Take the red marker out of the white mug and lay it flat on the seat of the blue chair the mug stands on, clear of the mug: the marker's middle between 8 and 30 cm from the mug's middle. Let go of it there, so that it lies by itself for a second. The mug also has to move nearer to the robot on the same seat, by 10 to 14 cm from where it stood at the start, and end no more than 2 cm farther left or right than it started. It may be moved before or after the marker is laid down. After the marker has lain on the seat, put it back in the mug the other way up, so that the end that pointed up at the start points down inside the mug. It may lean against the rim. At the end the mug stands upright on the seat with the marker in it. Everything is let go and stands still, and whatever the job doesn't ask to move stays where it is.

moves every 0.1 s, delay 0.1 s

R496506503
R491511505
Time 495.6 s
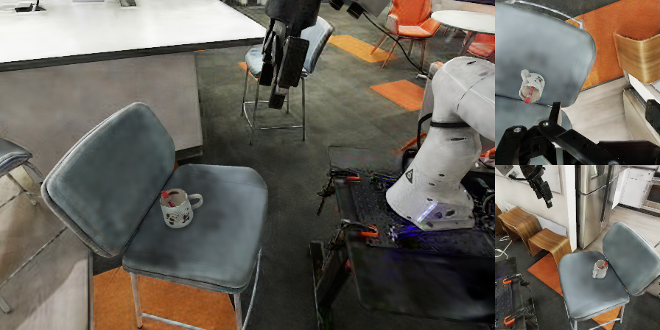C542 R511554351483598491511493401088e641479372

R479527512500501501500
R468541519501502501500
R457556527501505502500
R449566532502507502500
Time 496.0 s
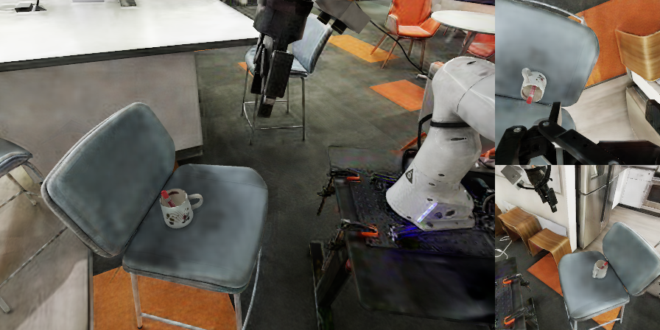C542 R506561354482598491508493401088e636478372

R445571534503509503500
R444572533503511503500
R444572532503512503489
R444571530503513503489
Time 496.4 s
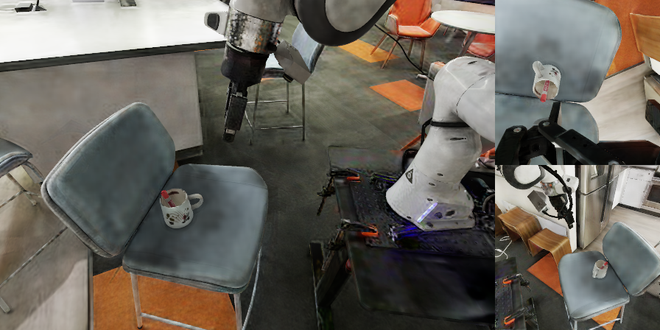C542 R491582364478597495500495400087e617478372

R442570530503514503484
R439570529503514504493
R438571529503514504487
R438572529503514504492
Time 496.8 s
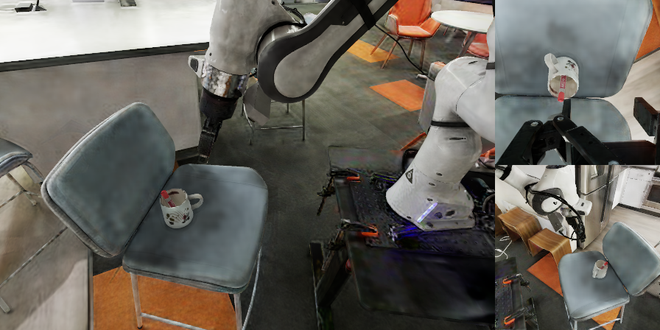C542 R477603373474597501487497401069e596483373

R438574528503514504484
R438575526503513504491
R442571522502511504492
R445568519502509503500
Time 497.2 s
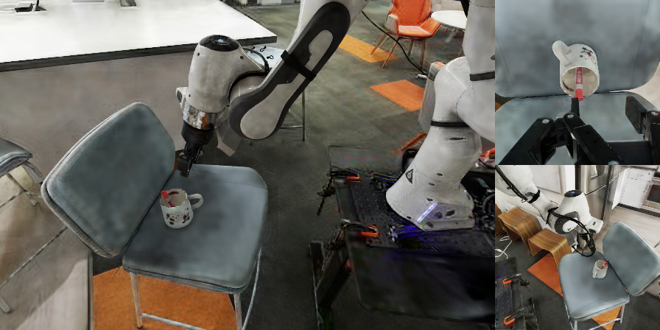C542 R463625382471596507473499404054e575496374

R451559517502507503500
R456552515502505502500
R462542511502503502500
R468535508501502502500
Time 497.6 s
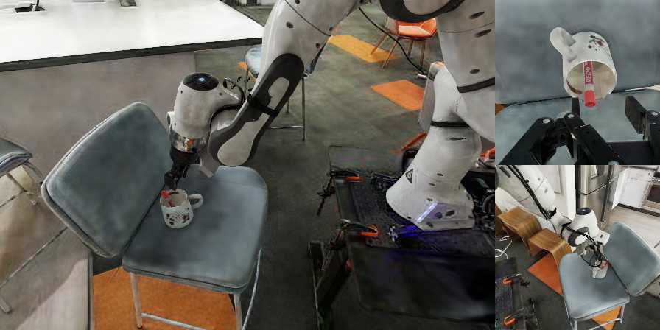C542 R452643387471595509468499405053e560510374

R474526506
R479520505
R483513505
R486508504
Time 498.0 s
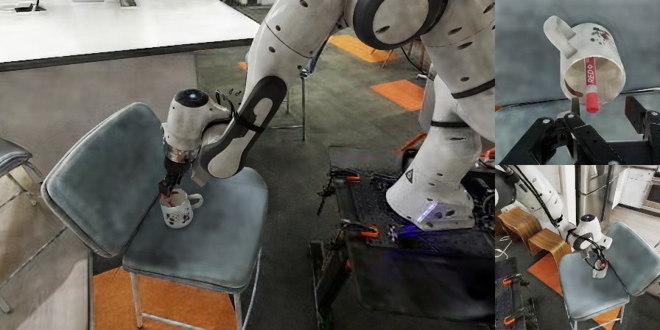C542 R447652388470595510467500405053e555519374

R489504503
R492502502
R494501501
R495501501
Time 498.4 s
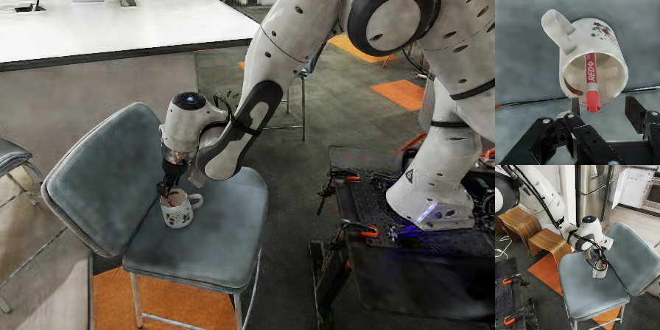C542 R445653389470595510467500405053e553521375

R496501501
R497501501
R498501501
hold
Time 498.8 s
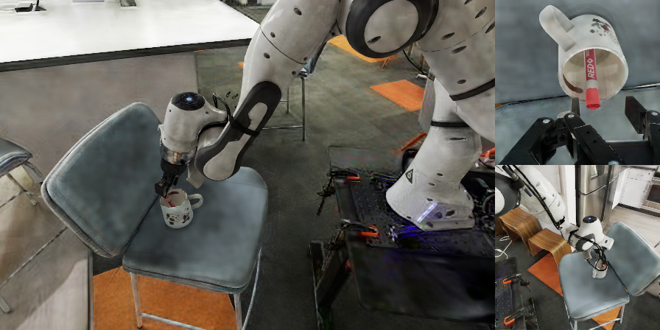C542 R444653389469595511466500406053e553522375

hold
hold
hold
R498504501501500502493
R496508503502500504493
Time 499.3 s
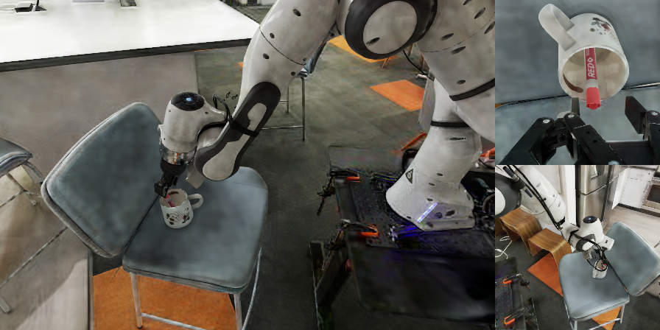C542 R444653389469595511466499406052e553522374

R492516505504501509484
R489523507506501513489
R490526505505501510492
R492526502504500506500
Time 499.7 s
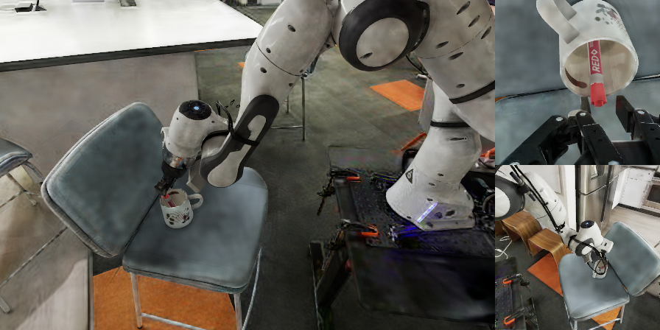C542 R441657391461591514465499406034e551526373

R493518501502499503500
R492509502
R493502502501500501495
R495499502501500501495
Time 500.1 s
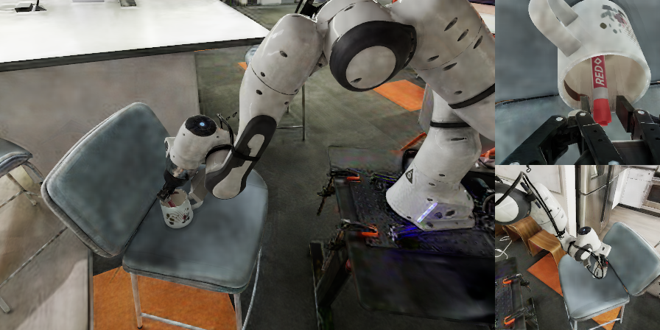C542 R440664391458590515465499406034e548532371

R497499501501500501495
hold
R499501500501500500471
R499500500501500500471
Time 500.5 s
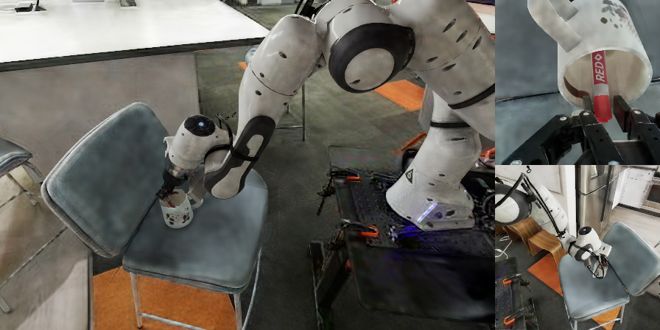C542 R439663392458589515465499406027e548533371

R499500500501500500475
R500500499500500500482
R500500500500500500482
R500500500500500500482
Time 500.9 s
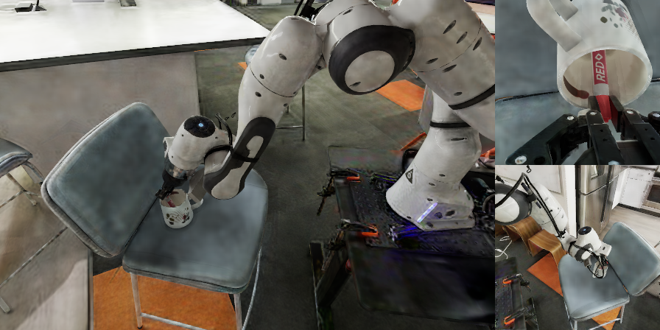C542 R439663392458589516465500406018e548533370

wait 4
R499492501
R498483501
R496462504498502499490
R495442506496503497490
R498434510491509493490
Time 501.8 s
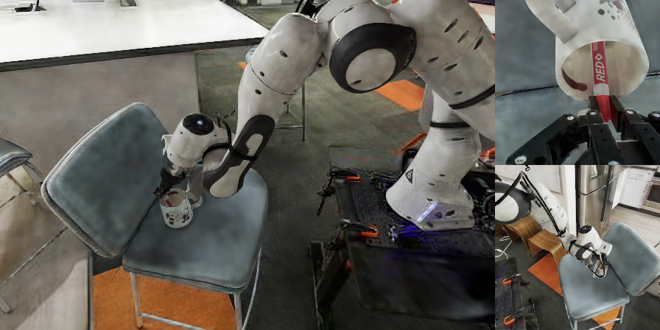C542 R437660392457589516464499407018e549531371

R502434512486513490490
R510446509482515488490
R517458505481516487490
R525475499481515487490
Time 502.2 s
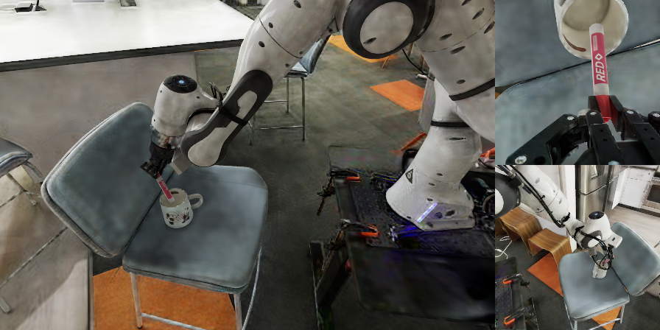C542 R435643397465593511450492414018e553521376

R530486493480515488490
R535496488480516488490
R538501487480517488490
R542506486480517488490
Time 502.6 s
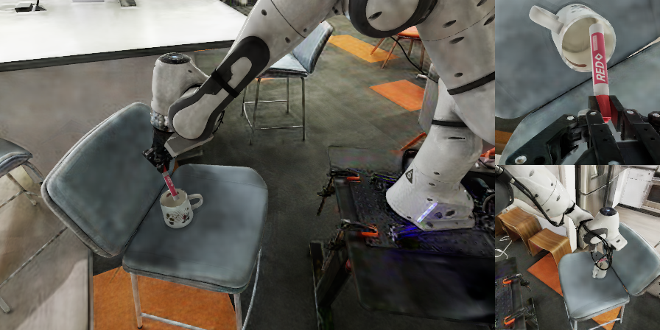C542 R441640397477597498434483426018e556517382

R545508485480517488490
R548511484480517488490
R549512483480518487490
R550513481480518488490
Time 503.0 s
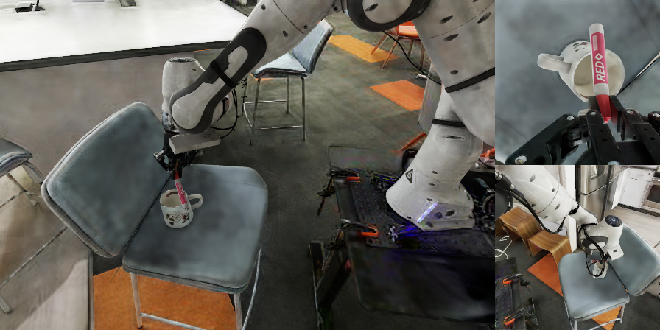C542 R451646395486598484420479444018e557517387

R549514480480518488490
R549516479481517488490
R548517479481517489490
R536510483486512492490
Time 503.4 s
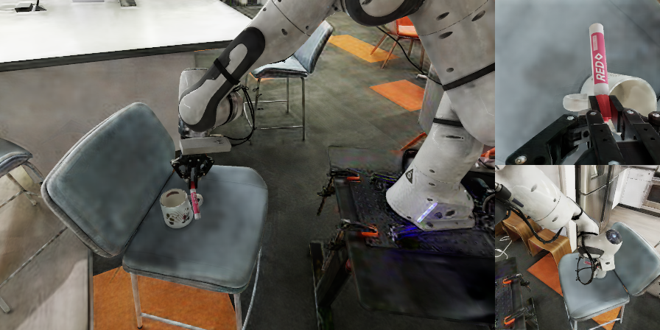C542 R464653391492594468409480464018e558517392

R535512482486512492490
R535513480485513491490
R531510481486511493490
R532514481485511493490
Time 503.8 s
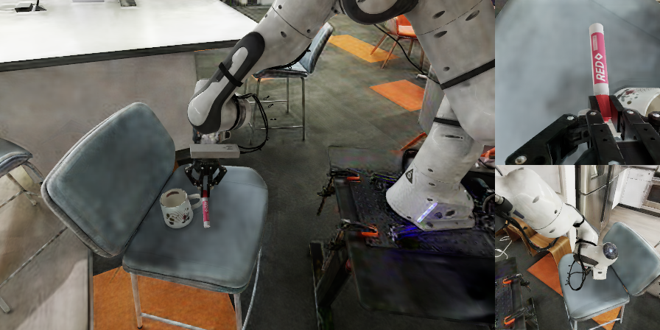C542 R473660388494590457403484480018e559518396

R534516480484512492490
R530513481486510493490
R531515480486510494490
R531517478486511494490
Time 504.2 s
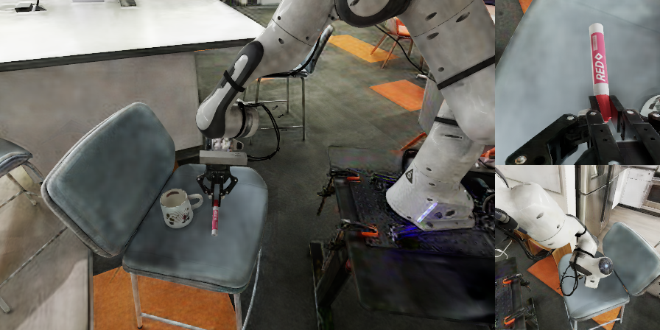C542 R482667385495585447401490494018e559521401

R531517477486511494490
R529519478488508496490
R524518480490506498490
R519516482492504499490
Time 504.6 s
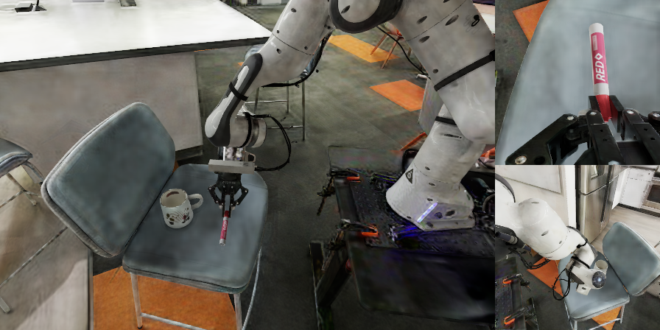C542 R491676380495579439400498507018e559526405

R515513484493503500490
R509507488495502501490
R505505490497501502490
R502503492498500503490
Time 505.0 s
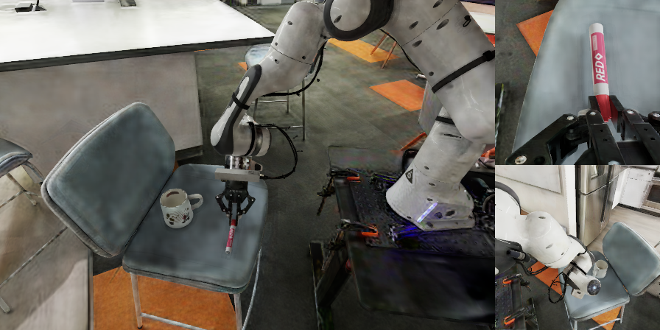C542 R496682377495576435401503511018e558531408

R500503493498500504490
R499503493498500504490
R499503494498500504490
R498502495498499504490
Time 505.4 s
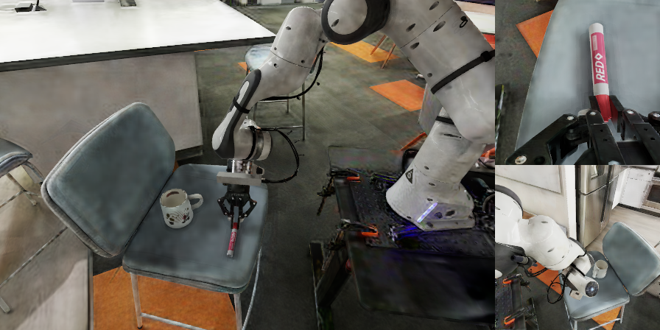C542 R497685376494575435401503512018e557533408

R497501496498499504490
R496501496499499504490
R496500496499499504490
R496500496499499503490
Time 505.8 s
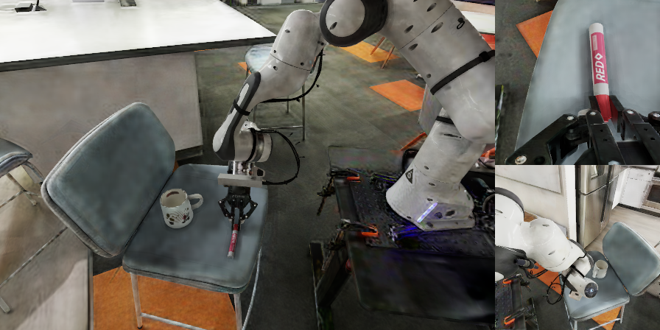C542 R498686375494575434401503512018e557534409

R496500496499499503490
R496499496499499503490
R496499496499499503490
R496499496499499503490
R496499496499500503490
R497500497
R498500497
R499500498
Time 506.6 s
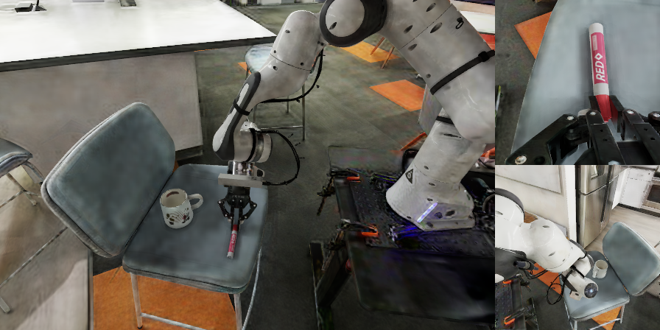C542 R497686375493575434401501511018e557534409

R499500498
R499500498
hold
hold
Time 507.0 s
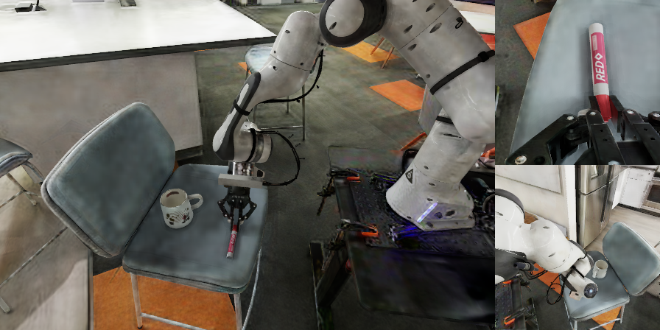C542 R497686375492574434401500512018e557534410

hold
hold
hold
hold
R501499500500500500517
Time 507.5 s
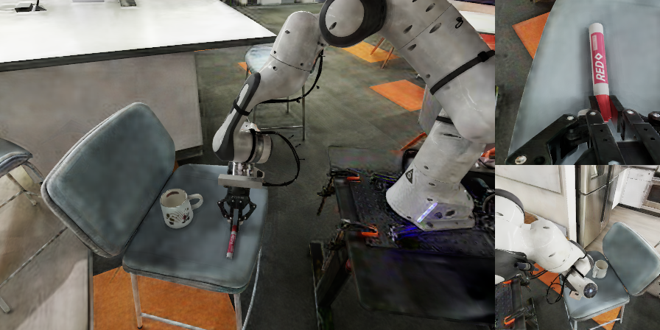C542 R497686375492574434401500512018e557535410

R501499500500500500518
R501499500500500500518
R502500501500499500510
R503500502
